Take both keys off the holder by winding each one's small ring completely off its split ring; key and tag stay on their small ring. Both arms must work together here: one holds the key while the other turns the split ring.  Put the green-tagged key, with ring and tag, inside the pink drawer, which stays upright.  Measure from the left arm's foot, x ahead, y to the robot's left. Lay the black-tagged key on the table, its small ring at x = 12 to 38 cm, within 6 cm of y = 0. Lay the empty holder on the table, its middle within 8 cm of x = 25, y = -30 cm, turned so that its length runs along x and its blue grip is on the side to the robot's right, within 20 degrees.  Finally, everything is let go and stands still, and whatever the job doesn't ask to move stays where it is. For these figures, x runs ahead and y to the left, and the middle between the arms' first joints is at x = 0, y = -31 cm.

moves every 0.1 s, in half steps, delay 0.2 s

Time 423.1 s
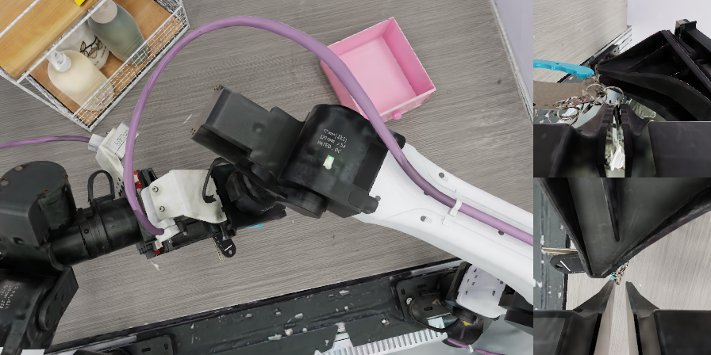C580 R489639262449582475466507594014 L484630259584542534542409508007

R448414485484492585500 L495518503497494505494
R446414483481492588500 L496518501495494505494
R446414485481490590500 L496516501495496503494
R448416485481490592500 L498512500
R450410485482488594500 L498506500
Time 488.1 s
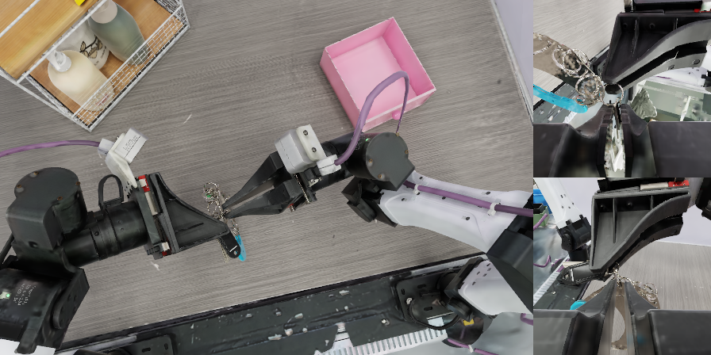C580 R485634262410483460459502591011 L485634259585540534540409507007

R505502497500502498495
R505502495
R507502495
R507502495
R507502497500500498505
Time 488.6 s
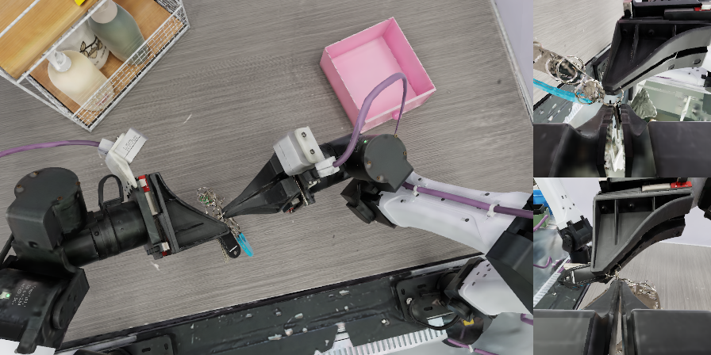C580 R485634262410483460459502591003 L485634259585540534540409507007

R505504497
R503504496
R502504498
R502504498
R502504498
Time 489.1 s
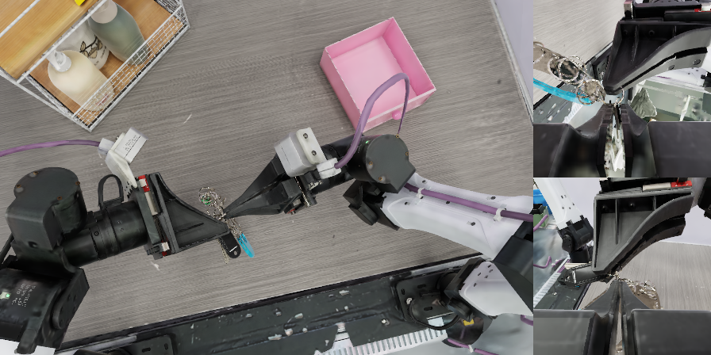C580 R485634262410484461460502591003 L485633259585540534540409506007

R502504498
R502504498
R502504498
R500504498
R500504498
R502504498
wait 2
R500502498503504495500 L500502502497498505505
R500502500508508489500 L500502502496498511500
R500502500512512482500 L497500504492498521500
R498500500515516477500 L497498505492498527500
R494506501517520469500 L495504505489496532500
R489514502516522463500 L491512504488494536500
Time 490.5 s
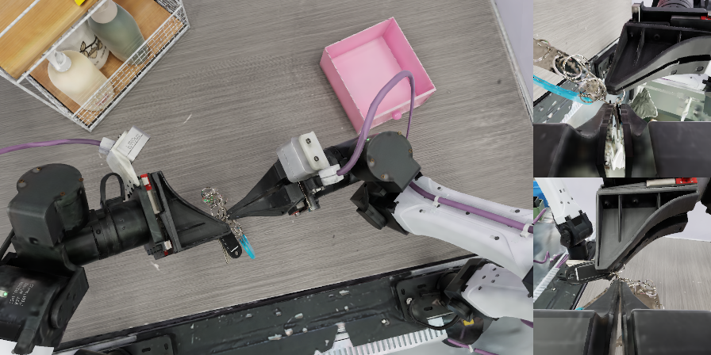C580 R486633261408489462462500593003 L486633259583544533544411509007

R487516503517522459500 L489512506487494540500
R487516503517522457500 L487512505487494540500
R491516502517522459500 L489512504487496540500
R494514501515522458500 L489510504490496537500
R496514501514520464500 L491508502491498533500
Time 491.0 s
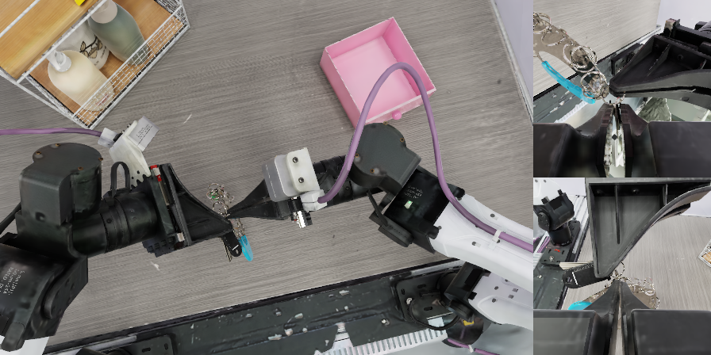C580 R486632261404509475474495596003 L486632259572562529560422517007

R498510502511518466500 L491504504494498527500
R500506502509512477500 L491502502498498520500
R499504504505508485500 L493498503502500511500
R500500502504504491500 L495496503503500505500
R499500504502504492500 L495494503
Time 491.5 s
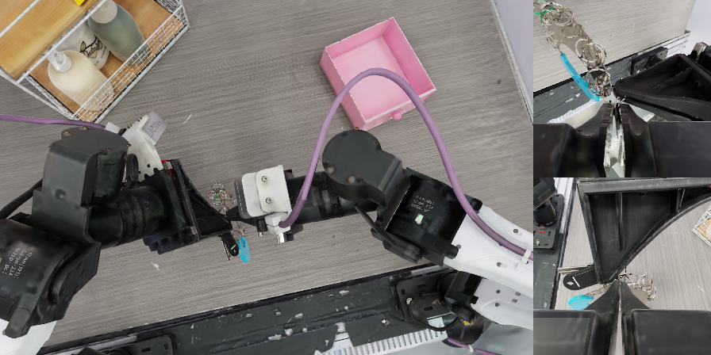C580 R485634261405528485482492598003 L485634259560576525572435523007

R499498504501504494500 L495494503
R499500504501504494500 L495494503
R500500502499502494500 L495496503
hold
R502506500
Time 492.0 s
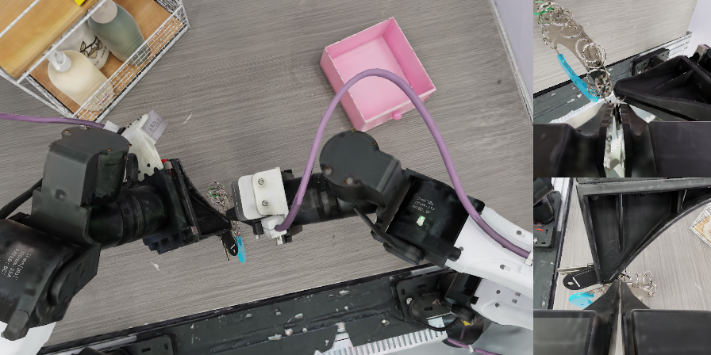C580 R485634261406530486483491598003 L485633259559576526573435522007

R500508500
R500506500
R500506500
R500506500
R500506500
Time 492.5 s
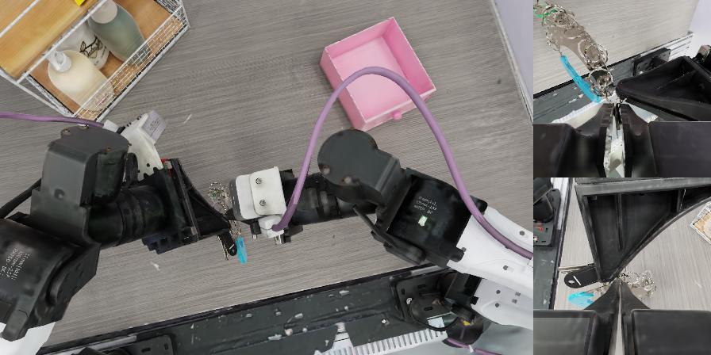C580 R486633261406531486483492598003 L485633259559576526574436521007

R500504502
R500506502
R500506502
R500504502
hold
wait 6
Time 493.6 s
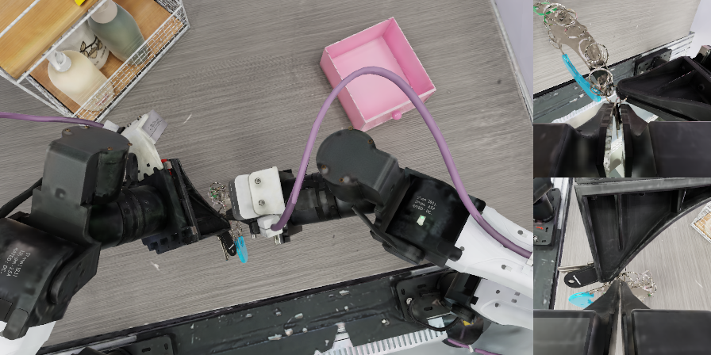C580 R485634261406531486483492598003 L485634259558577526574436522007

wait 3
R500502500500500500514
R500502498500500500513
R500500498500500500510
R498482502505500507500
R495474503506502511500 L499502496
R495474503506502511500 L499502496
R497476504503496517500 L497502495
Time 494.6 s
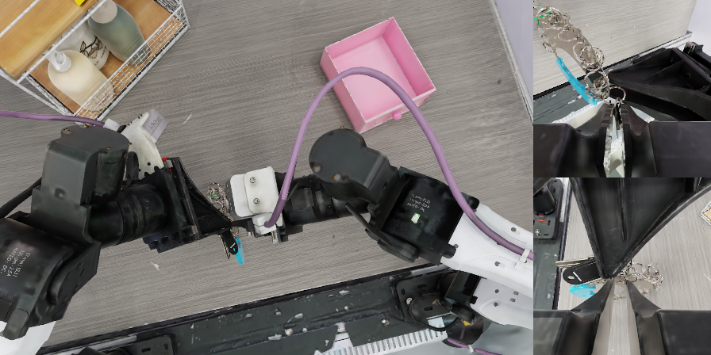C580 R486637261408536485482496598016 L485633260560576526573435521007

R497474504499492524500 L496502497
R500478502491484531500 L496504497
R500480500484480536500 L499504496
R499476494481474541500 L499504496
R496476489478470544500 L498504498
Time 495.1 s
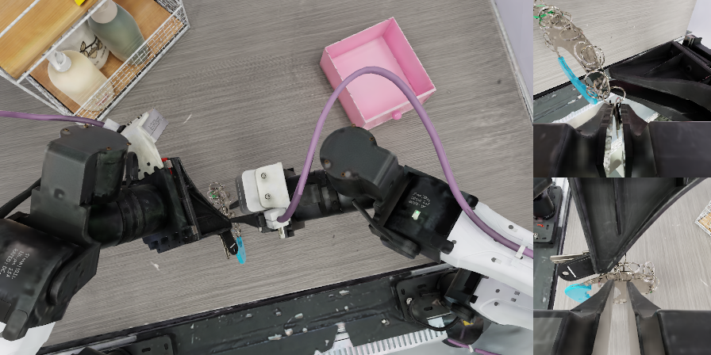C580 R486637262406530484482494598016 L485633260560576527573435521007

R497478487479468543500 L496504497
R497476485479466543500 L496506499
R499468485483468541500 L498506498
R501466484486470538500 L498506498
R505466485492478529500 L498504498
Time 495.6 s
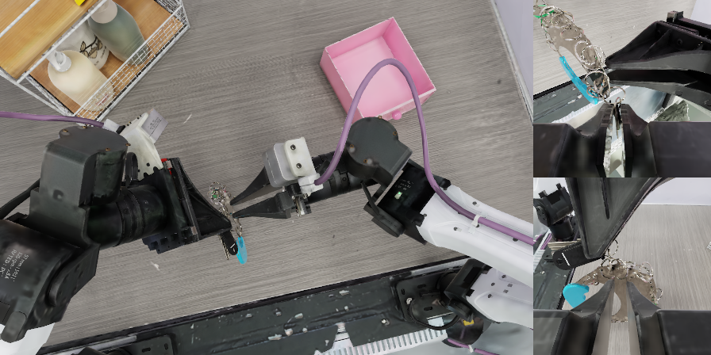C580 R487638264405505471471503596016 L485633260560576527573435520007

R505468485498484520500 L498504500
R507474485499490512500 L498504500
R504486491499494506500
R501498494
R500504498
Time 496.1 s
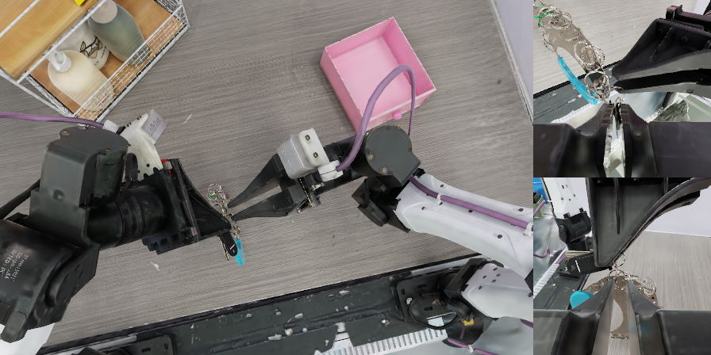C580 R487635262408490461461501592016 L485633259559576526573435521007

R500508498495500497500
R500508500
R500508502
R500504502
R497504504
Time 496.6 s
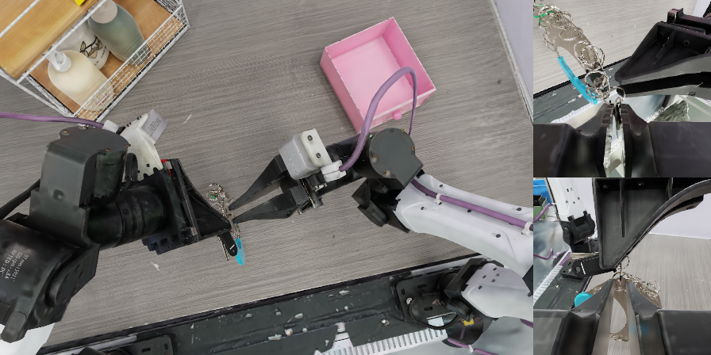C580 R487634261409489460460502591016 L485633259559576526573435521007

R498502502
hold
hold
hold
hold
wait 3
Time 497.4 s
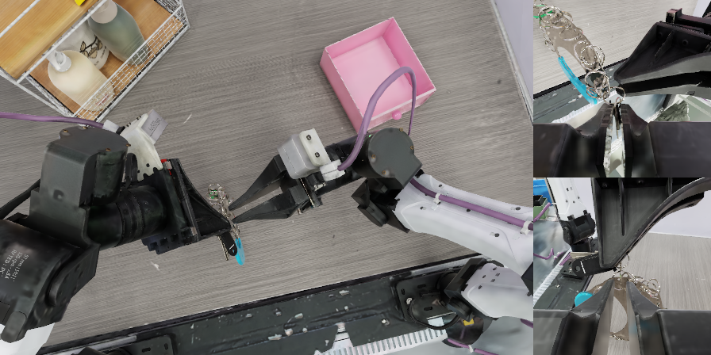C580 R487634261409489460460503591016 L485633259559576526574436521007

hold
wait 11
R498498498500498502500 L500500500500500500490
R495498495499498506500
R493498492498498508500
R491498492498498510500
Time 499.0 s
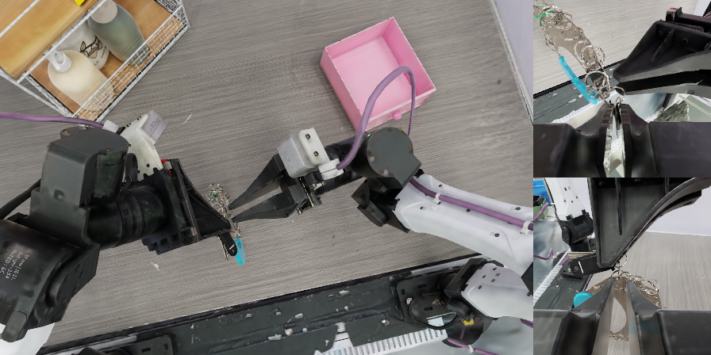C580 R487635262409489461460503592016 L485633259559576526574436521007

R496496491496498507500
R498494489497498505500
R499494487
R499496487
R499498487
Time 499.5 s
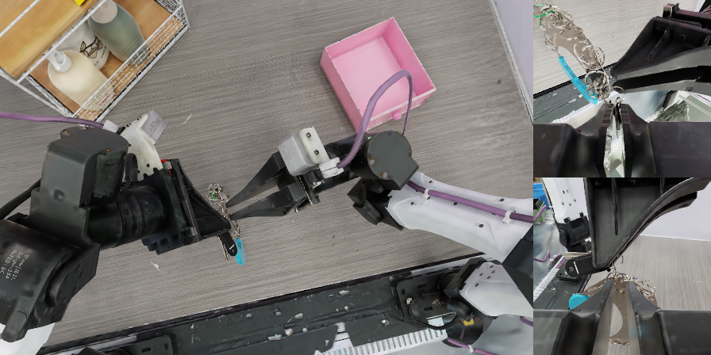C580 R486635263409486461461502592016 L485633259559576526574436521007

R498500489
R499502494
R500504498
R500504500
R500504500
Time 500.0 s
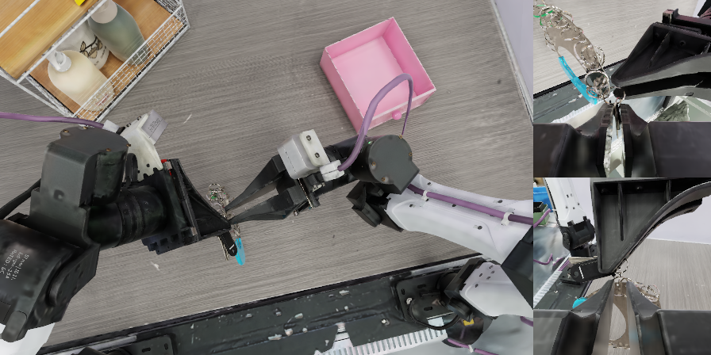C580 R486634261409485460460502591016 L485633259559576526574436521007

hold
hold
hold
R498502498500500500484
R497502495500500500484
R497502495502500500491
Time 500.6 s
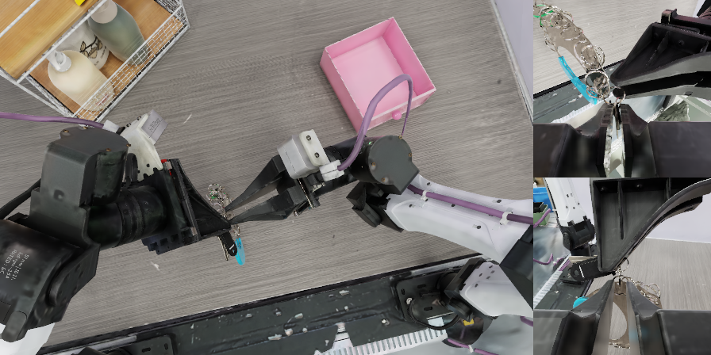C580 R486634261409485461460503591012 L485633259559576526574436521007

hold
hold
hold
hold
hold
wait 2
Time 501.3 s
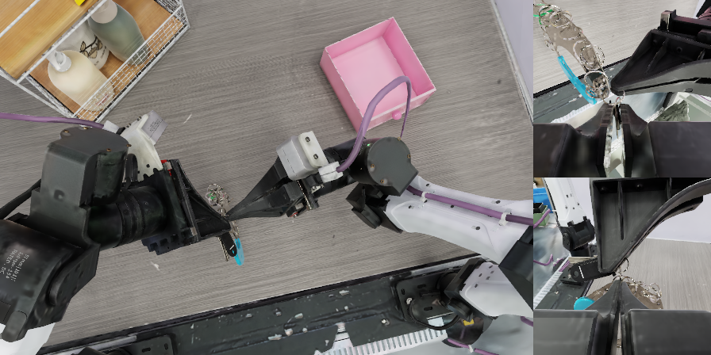C580 R486634261409485461460503592002 L485633259559576526574436521007

hold
hold
hold
hold
R500500500502498488498 L502500500504504509494
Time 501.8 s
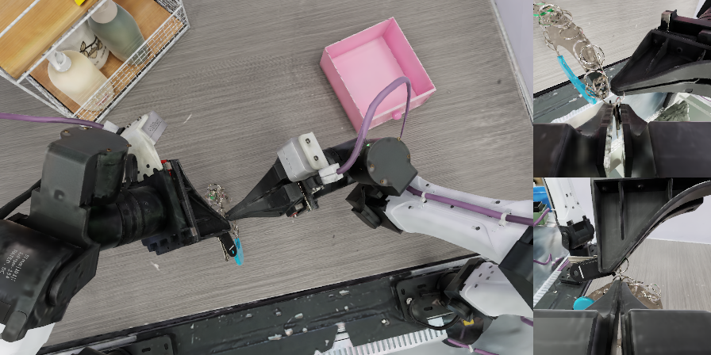C580 R486634261409485461460502592002 L485633259559577526574436521007

R500498500507498477498 L502498500507508516494
R500496500511498466499 L502496500512510523494
R500488500516496463499 L504488501515514526494
R500486500520496463498 L502486500516516530494
R500492498520496461498 L502492500514518532494
R502494498520496461499 L504496499512520531494
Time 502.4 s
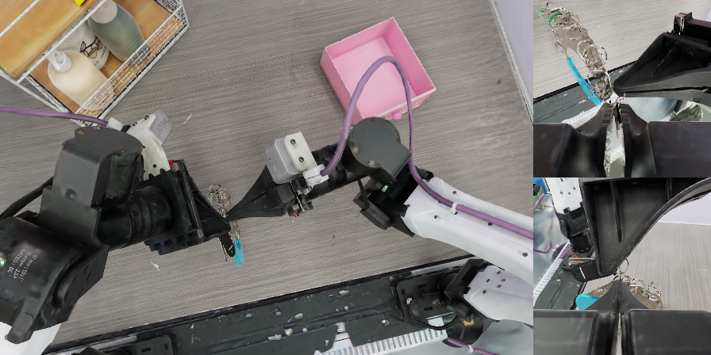C580 R486635261408498461461505592002 L485634259553580527579441518007

R504494499520498461498 L505494497512520529494
R506488499522498464498 L507490497513522527494
R506486499522498464498 L509488498511522525494
R506484501522498464499 L509490498511522527494
R504488503522496464499 L504492499511522527494
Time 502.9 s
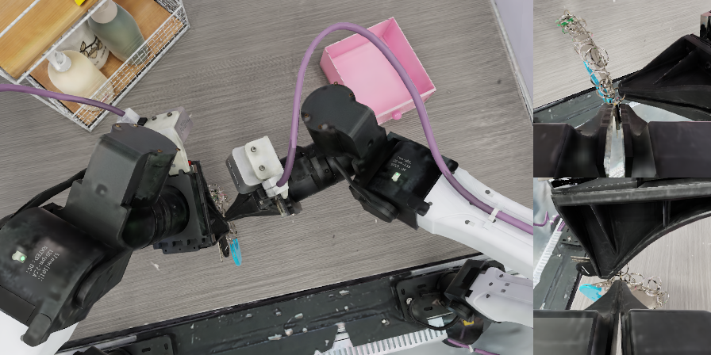C580 R485635260411524460461506592002 L484634259540588527590457508007

R502490502515496477499 L504494499508518520494
R502490502511496488499 L502492498505512513494
R502488502504498499499 L502490500505508507494
R497484504 L500488500505506505494
R495480505 L500486500505504503494
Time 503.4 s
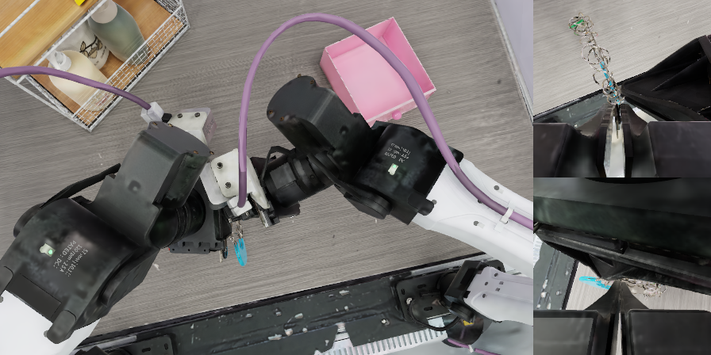C580 R486635260419546463461504592002 L485635259531591526595468498007

R495480505 L500484500505504503494
R495482503 L500486500505504503494
R497486504 L500492500
R498492502
R500496502
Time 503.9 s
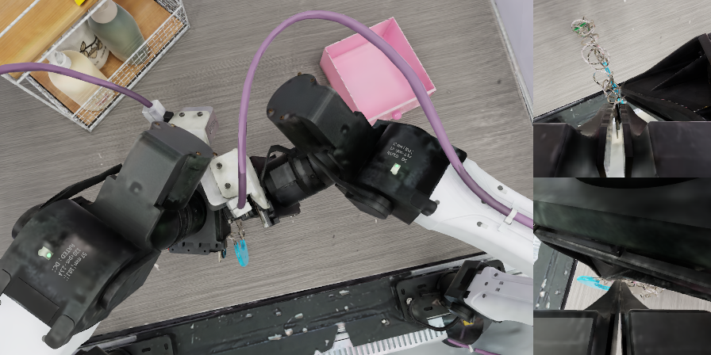C580 R486633260419547464461503592002 L485633259530591528595471495007

R498496502
R498496502
R498496502
R498496502
R498496502
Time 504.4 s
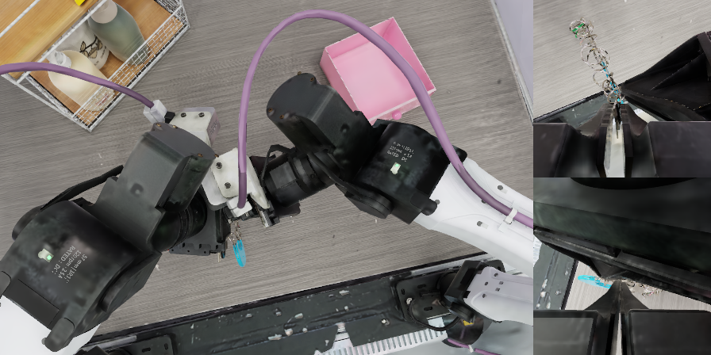C580 R486633260419546463460503592002 L485633259529591528596471494007

R498496502
R498496502
R498496502
R498496502
R498496502
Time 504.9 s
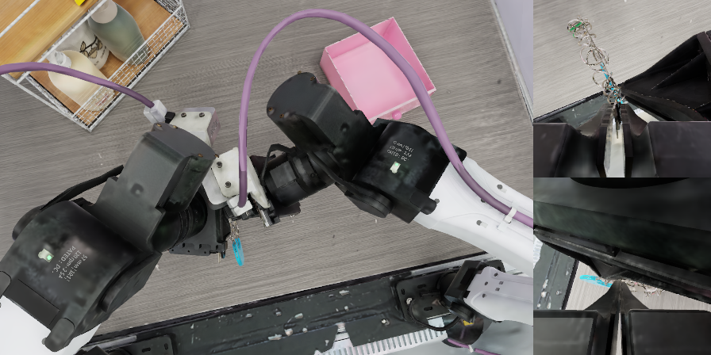C580 R486633260419546463460504592002 L485633259529591528596471494007

R498496502
R498496502
R498496502
R498496502
R498496502
